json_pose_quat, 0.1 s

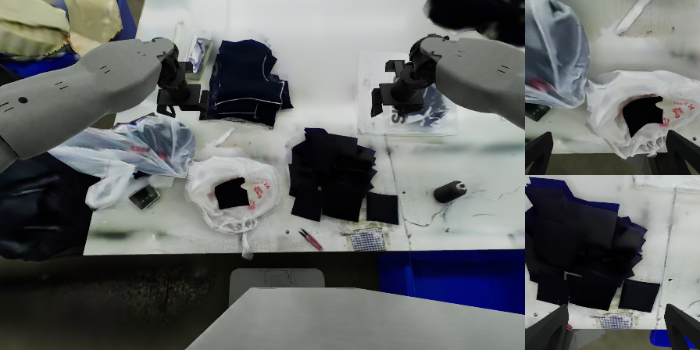R 596 -289 313, 2 -1 -100, 1 -100 1, 75. L 595 283 313, 1 -1 -100, -1 -100 1, 90. Base. Head 0 69. Camera 159 62 955, 35 1 -93, 0 -100 -1
{"right": {"position": [0.596, -0.289, 0.313], "rotation": [0.003, 1.000, 0.005, 0.012], "gripper": 0.075}, "left": {"position": [0.595, 0.283, 0.313], "rotation": [0.003, 1.000, -0.004, 0.006], "gripper": 0.090}, "base": [0.000, 0.000, 0.000], "head": [0.000, 1.205]}

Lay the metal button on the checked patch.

{"right": {"position": [0.577, -0.271, 0.298], "rotation": [0.000, 0.999, 0.041, 0.013], "gripper": 0.034}, "left": {"rotation": [0.004, 1.000, -0.004, 0.007], "gripper": 0.089}}
